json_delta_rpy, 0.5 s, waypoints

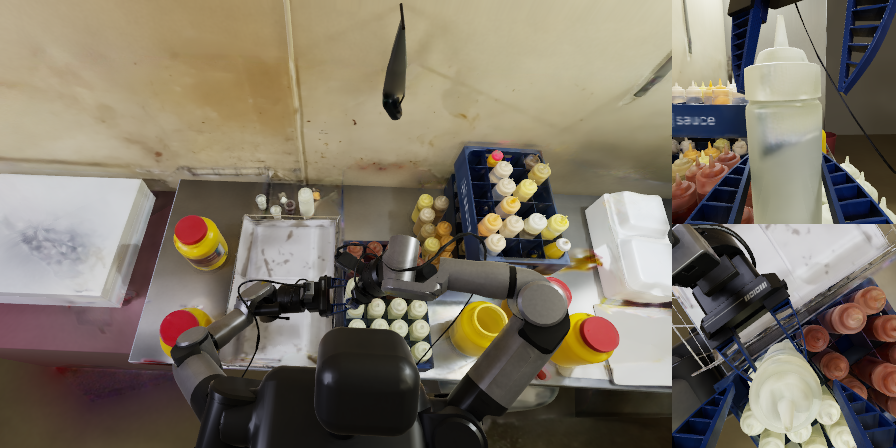R 330 -42 359, 16 27 -95, 85 -52 -1, 83. L 333 -32 288, 4 -97 23, -100 -3 1, 53. Camera 4 28 1359, 47 0 -88, 4 -100 2

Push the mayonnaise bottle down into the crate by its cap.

{"right": {"position": {"x": 1.9, "y": 2.3, "z": -2.9}, "rotation": {"roll": 0.1, "pitch": 0.6, "yaw": -0.2}, "grip": 0.15}, "left": {"position": {"x": -0.2, "y": 0.0, "z": 0.1}, "grip": 0.11}}
